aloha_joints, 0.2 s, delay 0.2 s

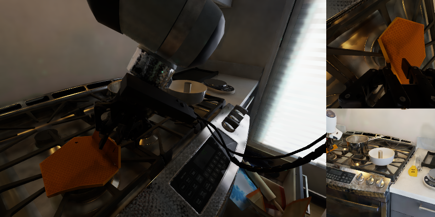R joints 8 21 28 -133 61 167 -16, 462 348 84, 9 50 -86, 16 85 50, 28. Camera 158 402 324, 75 -49 -45, -52 -85 4
[0.135, 0.358, 0.493, -2.313, 1.072, 2.909, -0.280, 0.31]

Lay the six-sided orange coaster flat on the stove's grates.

[0.135, 0.331, 0.478, -2.334, 1.042, 2.886, -0.261, 0.39]
